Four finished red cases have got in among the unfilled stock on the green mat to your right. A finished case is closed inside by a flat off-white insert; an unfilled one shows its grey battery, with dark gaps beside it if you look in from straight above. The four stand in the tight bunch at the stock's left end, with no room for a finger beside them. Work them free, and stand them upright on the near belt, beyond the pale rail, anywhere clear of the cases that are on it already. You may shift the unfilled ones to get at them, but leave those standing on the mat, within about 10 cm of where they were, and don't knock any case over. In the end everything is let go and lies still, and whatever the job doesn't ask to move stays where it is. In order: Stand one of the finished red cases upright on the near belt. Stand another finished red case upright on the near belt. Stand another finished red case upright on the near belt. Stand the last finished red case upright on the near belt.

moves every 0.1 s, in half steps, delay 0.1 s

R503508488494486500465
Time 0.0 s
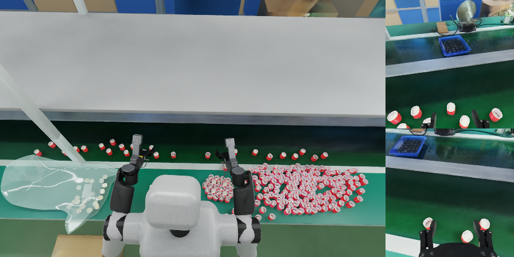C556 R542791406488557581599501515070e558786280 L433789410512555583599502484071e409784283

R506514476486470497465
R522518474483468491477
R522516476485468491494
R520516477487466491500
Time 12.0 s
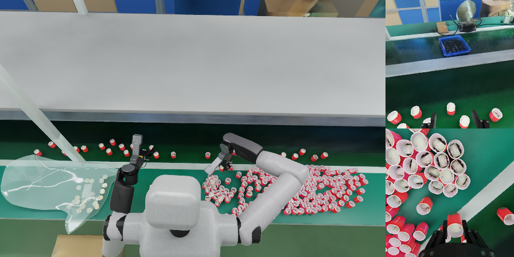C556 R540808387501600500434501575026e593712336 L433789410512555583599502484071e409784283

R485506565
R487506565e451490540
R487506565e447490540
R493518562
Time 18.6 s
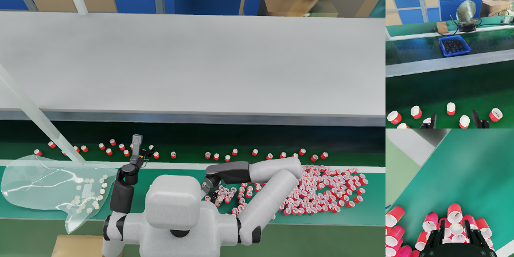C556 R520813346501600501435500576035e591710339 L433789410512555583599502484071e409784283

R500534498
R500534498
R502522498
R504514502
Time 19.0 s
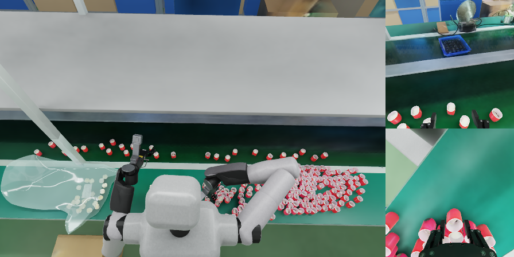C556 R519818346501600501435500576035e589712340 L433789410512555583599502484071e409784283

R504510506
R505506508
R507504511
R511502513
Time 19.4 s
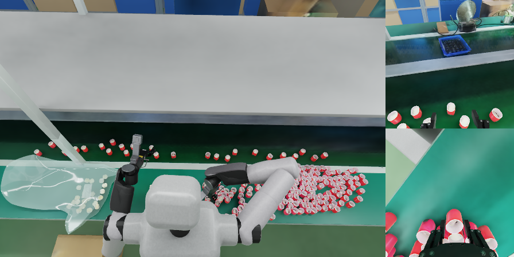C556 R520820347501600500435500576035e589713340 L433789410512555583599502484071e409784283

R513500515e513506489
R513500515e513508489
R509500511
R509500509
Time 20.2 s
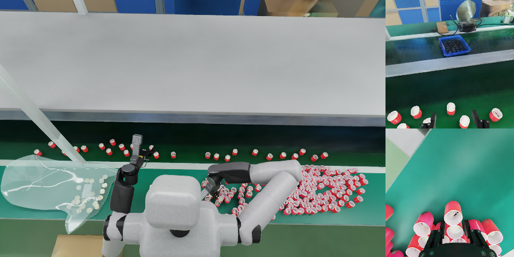C556 R523820350501600500435500576035e592714338 L433789410512555583599502484071e409784283

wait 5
R500500502500500500482
R500500502500500500482
R500500500500500500488
R498500500500500500491
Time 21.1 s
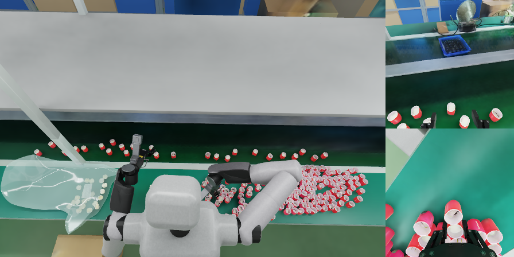C556 R523820350501600500435500576027e592713338 L433789410512555583599502484071e409784283

R498500500500500500491
R500500500500500500491
R500478500
R500456500
R496432504
R496422504
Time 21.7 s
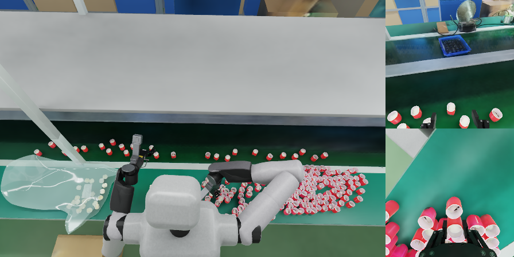C556 R524815350502600499435502576027e593711337 L433789410512555583599502484071e409784283

R496450506
R498482506
hold
hold
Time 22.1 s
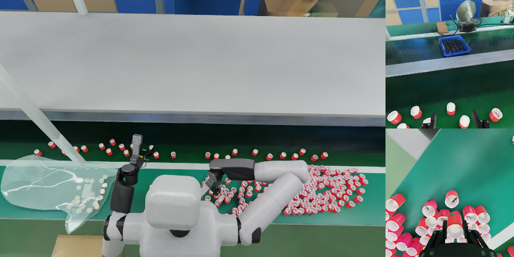C556 R523807351501600501435500576027e594707335 L433789410512555583599502484071e409784283

hold
R492500523500496500490
R486502553
R483504571502496500490
R483504569500494500490
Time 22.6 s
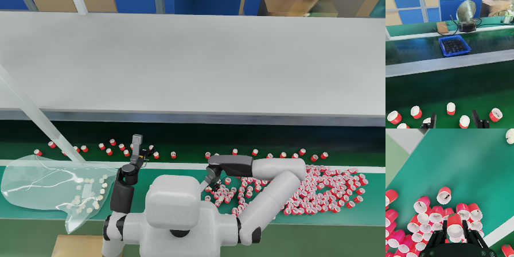C556 R522807357501600501433500574027e592707337 L433789410512555583599502484071e409784283

R483504567
R483504569500496500490
R483504567500494500490
R483504567500494500490e458492529
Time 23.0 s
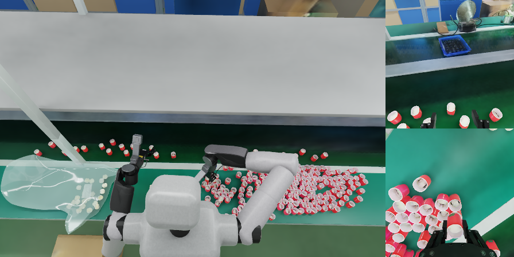C556 R518807371501600500430500572027e585707343 L433789410512555583599502484071e409784283

R483504567e456490529
R484504573502496498490
R483504571502494498490
R483504567
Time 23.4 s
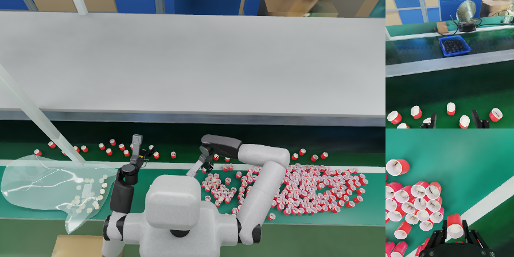C556 R515808384501600500427501569027e577706348 L433789410512555583599502484071e409784283

R483504567500496500490
R481506569500496500490
R481506567502496500490
R481506567502494500490e444504522
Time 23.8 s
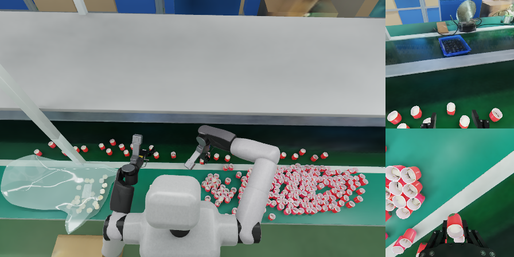C556 R512809398501600500425501566027e568708353 L433789410512555583599502484071e409784283

R484520557e442510520
R490530547502496498490
R494532530
R497532518
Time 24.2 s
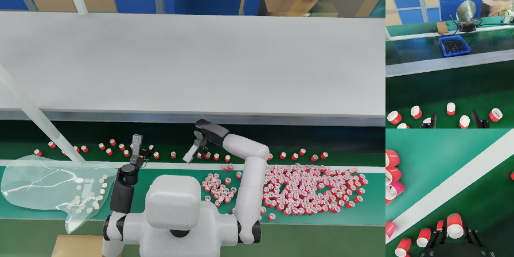C556 R509812409501600501423500563027e559711357 L433789410512555583599502484071e409784283

R497530510
R498528506
R498524504e480506504
R498520504e482502505
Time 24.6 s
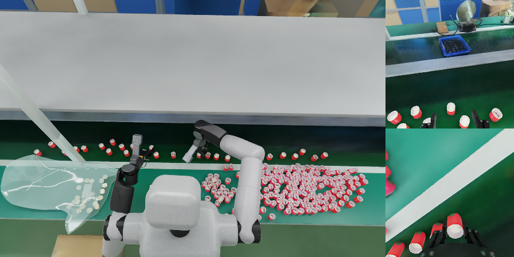C556 R508817411501600501423500563027e556715358 L433789410512555583599502484071e409784283

R502512504
R500512504
R500516500
R500518500
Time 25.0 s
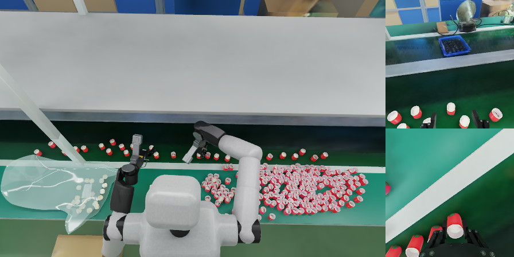C556 R508820411501600501423500563027e554715358 L433789410512555583599502484071e409784283

R500512500
R500506500
hold
hold
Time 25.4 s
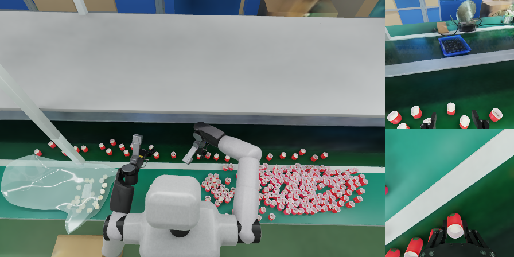C556 R508822411501600501423500563027e554716358 L433789410512555583599502484071e409784283

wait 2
R500498500500500500518
R500498500500500500518
R500496500500500500513
R500492500
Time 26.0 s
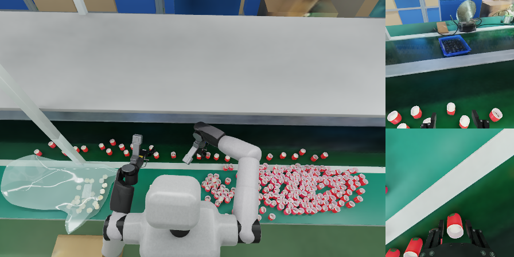C556 R508822411501600501423500563042e554716358 L433789410512555583599502484071e409784283

R500472500
R500452500
R507442481500498500500
R515442457
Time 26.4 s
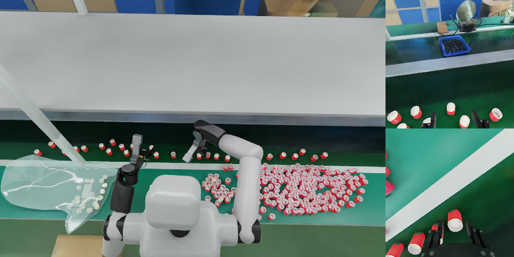C556 R508816410501600501422501563043e556712357 L433789410512555583599502484071e409784283

R520462443500496500500
R523480440
R525494436500496500500
R525494436500494502500
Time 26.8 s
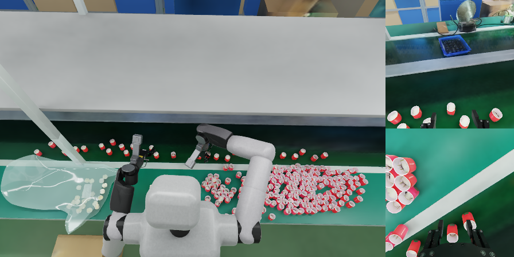C556 R512810399501600501421500561043e565705354 L433789410512555583599502484071e409784283

R525494434
R525496436500496500500
R525496436
R525496436498496500500
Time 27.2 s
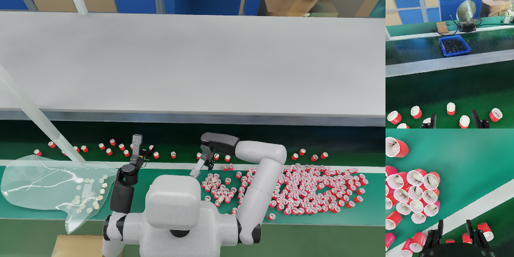C556 R517810386501600501419500558043e575702349 L433789410512555583599502484071e409784283

R525498436498494500500
R523500436e548510470
R523500434500496500500e551516468
R519500431
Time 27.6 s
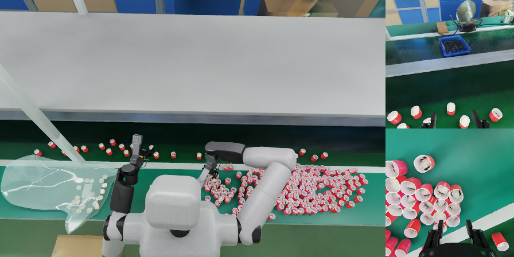C556 R522810373502600501417501555043e583701344 L433789410512555583599502484071e409784283

R521500431498496502500
R523502436
R523502436500496500500e543518461
R523502434e545524459
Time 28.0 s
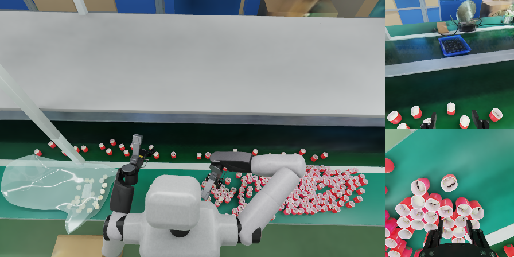C556 R527811360501600501415500553043e591702337 L433789410512555583599502484071e409784283

R517504433498498502500
R516504445
R515502457500498500500
R508500477e520518479
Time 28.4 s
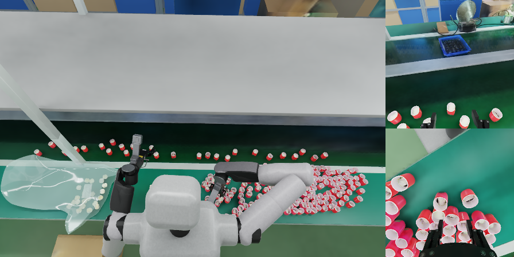C556 R530812349501600501414500551043e598706331 L433789410512555583599502484071e409784283

R505500480e517522481
R506502478498500500500
R506502478
R505500482
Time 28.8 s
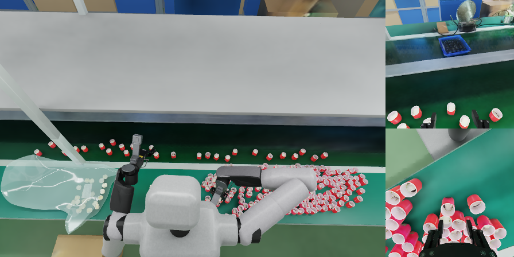C556 R532812345501600501413500550043e600708327 L433789410512555583599502484071e409784283

R505500482500498500500e513514481
R507500483e516516479
R504502480
R503500484
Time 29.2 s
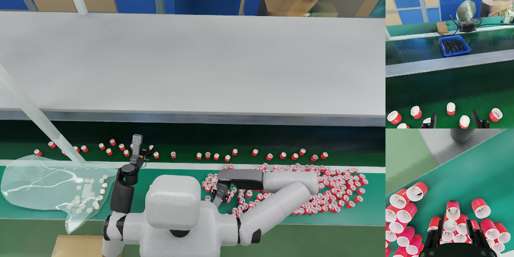C556 R533813342501600501413500549043e602710325 L433789410512555583599502484071e409784283

R503500490
R502498496
hold
hold
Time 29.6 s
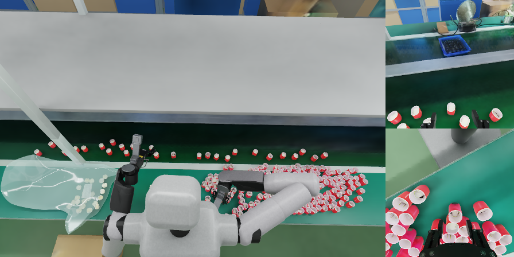C556 R533813340501600501413500549043e603711324 L433789410512555583599502484071e409784283

R502510498
R502522498
R500532498
R500534498
R502522498e502524500
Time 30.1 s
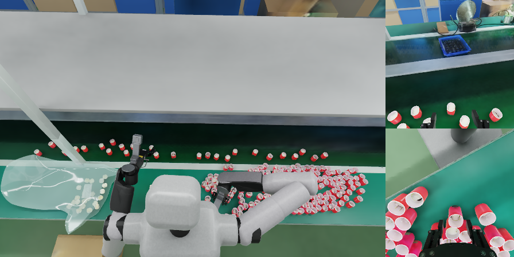C556 R533817340501600501413500549043e602712325 L433789410512555583599502484071e409784283

R504514502e507522490
R504510504
R506506504
R504502506
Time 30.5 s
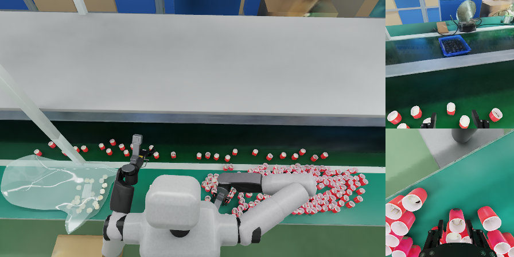C556 R534820341501600501413501549043e603715325 L433789410512555583599502484071e409784283

R505500510
R507498513
R509498517
R509498517
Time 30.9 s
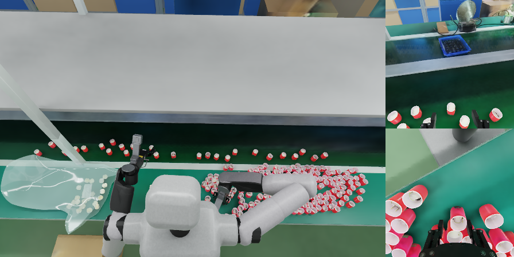C556 R535820342501600500413501549043e603715324 L433789410512555583599502484071e409784283

R507498517
R503498510
R502498506e505506492
R500498504e505508492
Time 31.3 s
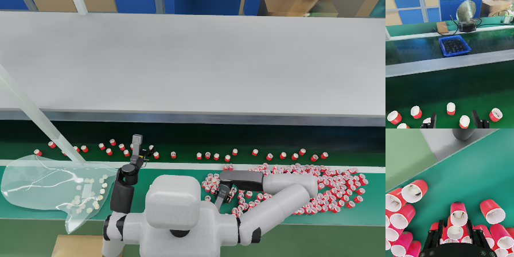C556 R536820344501600501413501549043e603715324 L433789410512555583599502484071e409784283

hold
hold
hold
hold
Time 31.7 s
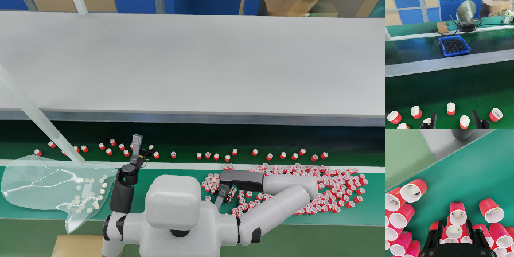C556 R536820344501600501413500549043e604716323 L433789410512555583599502484071e409784283

R502500502500500500474
R502500502500500500474
R500500500500500500483
R500500500500500500492
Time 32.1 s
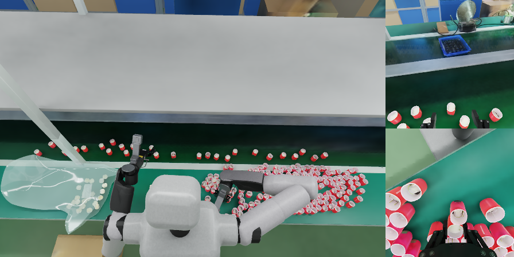C556 R536820344501600501413501549026e604716323 L433789410512555583599502484071e409784283

R500500500500500500492
R500500500500500500492
R500478500
R500456500
R496434504
R498422504
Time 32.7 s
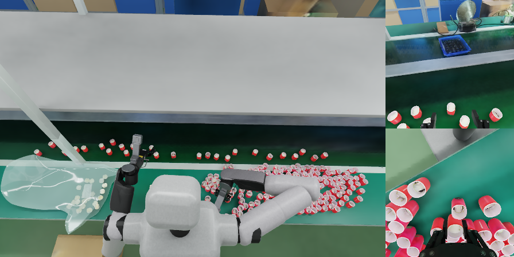C556 R537815344502600500413502549026e605714321 L433789410512555583599502484071e409784283

R498450506
R497482508
hold
hold
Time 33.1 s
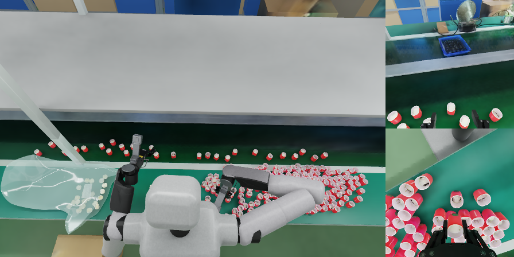C556 R536807345501600501413501549026e606712318 L433789410512555583599502484071e409784283

hold
R502500526
R506502555
R507502573
R507502573
R507502573
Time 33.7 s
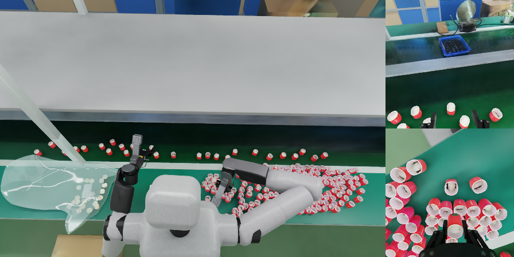C556 R538807354501600500413501549026e604711322 L433789410512555583599502484071e409784283

R509502571e475478534
R507504571e473476536
R511502573
R509502571
